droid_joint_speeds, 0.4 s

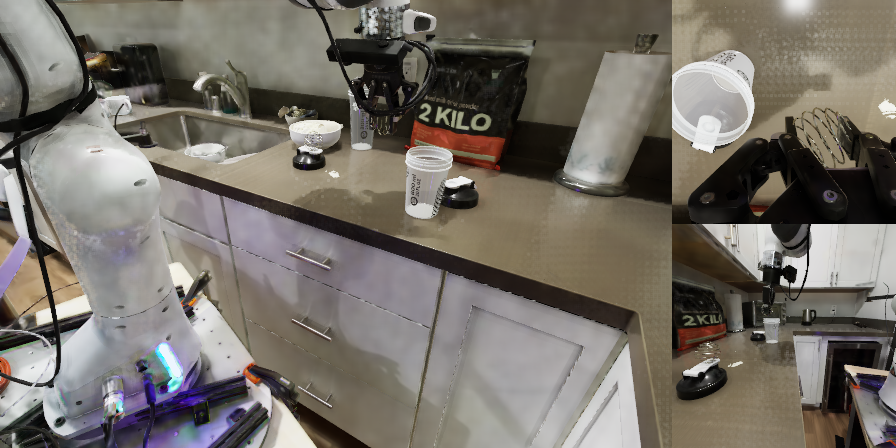R joints 4 -13 -5 -129 3 126 -19, 521 -1 173, 14 5 -99, -30 95 1, 42. Camera -22 -502 368, 55 66 -51, 77 -64 0

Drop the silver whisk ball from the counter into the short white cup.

[-0.08, 0.10, -0.12, 0.07, 0.02, 0.02, -0.18, 0.98]
